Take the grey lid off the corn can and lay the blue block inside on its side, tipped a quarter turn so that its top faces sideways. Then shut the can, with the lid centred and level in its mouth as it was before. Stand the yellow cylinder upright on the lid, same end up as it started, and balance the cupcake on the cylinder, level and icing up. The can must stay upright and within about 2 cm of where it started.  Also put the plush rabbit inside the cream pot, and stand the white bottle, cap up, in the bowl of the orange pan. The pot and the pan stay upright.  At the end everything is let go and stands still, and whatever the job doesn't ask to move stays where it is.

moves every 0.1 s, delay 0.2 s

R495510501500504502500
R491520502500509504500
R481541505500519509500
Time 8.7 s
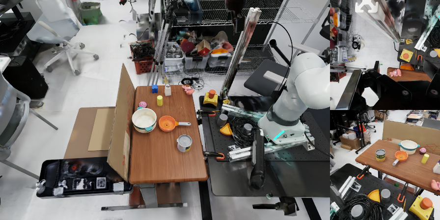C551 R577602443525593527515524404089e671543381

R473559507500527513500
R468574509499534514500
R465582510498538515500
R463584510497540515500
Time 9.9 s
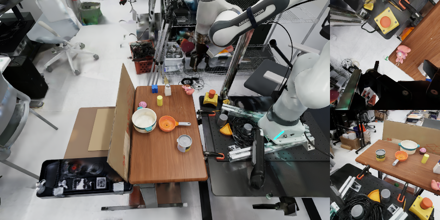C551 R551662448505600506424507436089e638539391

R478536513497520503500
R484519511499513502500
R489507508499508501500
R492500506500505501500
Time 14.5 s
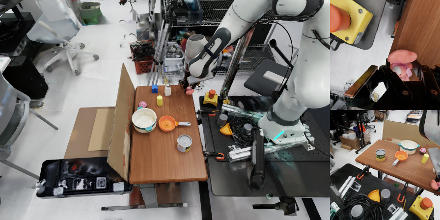C551 R541704451500600500407500464047e601552403

R500489499500500500460
R499478499500500500460
R492458492500496500490
R485441485501492500490
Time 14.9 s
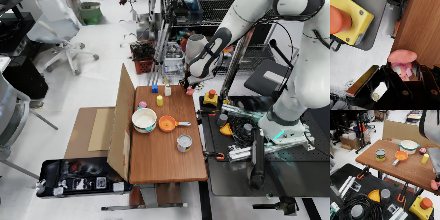C551 R541704450500600500407500464044e602551403

R471439471502484500490
R459443459502478500490
R449460450502473499490
R442477445502469499490
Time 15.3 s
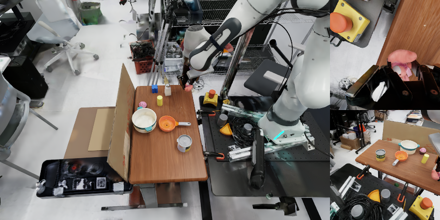C551 R535689444499600498411498455044e609546398

R438493445503467498490
R436503447503466498490
R433510450503466498490
R430513451503466498490
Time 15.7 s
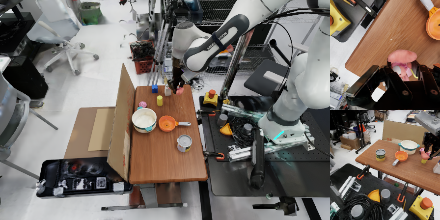C551 R520679424498600497428497431044e611545393

R429515453504466498490
R429515453504467498490
R434517459503470498490
R440519465503474498490
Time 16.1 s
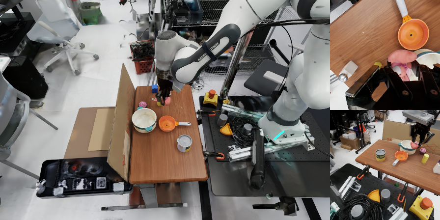C551 R502678405498600497455497411044e602549390

R453524479503481498490
R465527490503486499490
R476524500503492499490
R483518505503495499490
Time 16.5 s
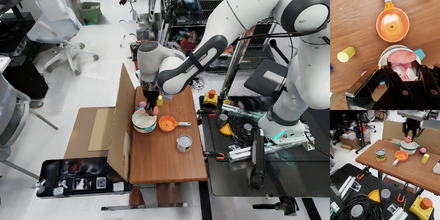C551 R489681391499600497478497402044e592555388

R487512507503497500490
R488508507503497500490
R490507507503498500490
R490508507503498500490
